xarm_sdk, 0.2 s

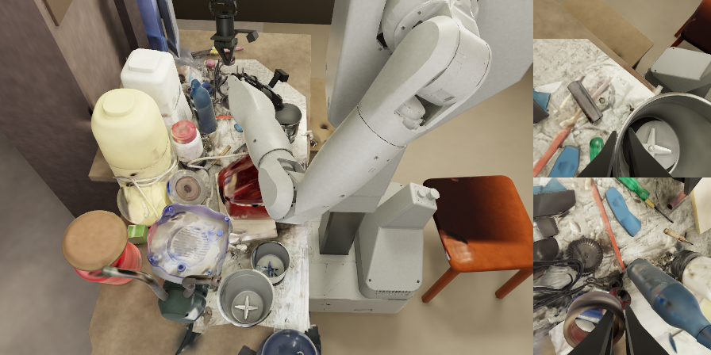R 423 -326 211, -1 35 -94, 22 92 34, 10. L 248 -213 116, -54 -34 -77, -63 77 11, 10. Camera 270 739 1152, 1 -54 -84, -100 -2 0
right.set_servo_cartesian([423.2, -326.4, 210.7, 160.1, -4.9, 168.5])
right.set_gripper_position(99)
left.set_servo_cartesian([247.6, -213.5, 115.6, 172.2, -39.1, -136.0])
left.set_gripper_position(98)

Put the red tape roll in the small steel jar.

right.set_gripper_position(0)
left.set_servo_cartesian([248.0, -214.2, 104.5, 172.4, -39.3, -136.3])
left.set_gripper_position(0)
